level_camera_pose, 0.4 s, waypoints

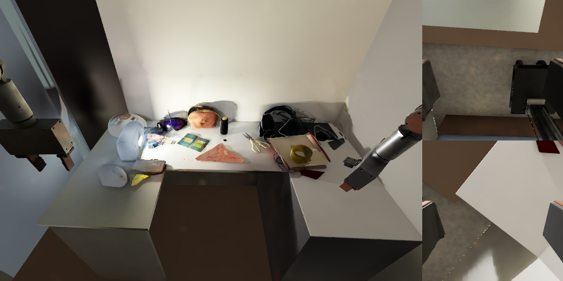R 463 511 428, 3 97 25, 77 -19 61, 72. L -445 421 402, 0 100 1, 100 0 2, 72. Base. Camera 810, 0 63 78, 100 -1 0
R616628357503597525577481561072 L389605351500600501600500502072 B500500500

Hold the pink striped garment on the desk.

B519495500
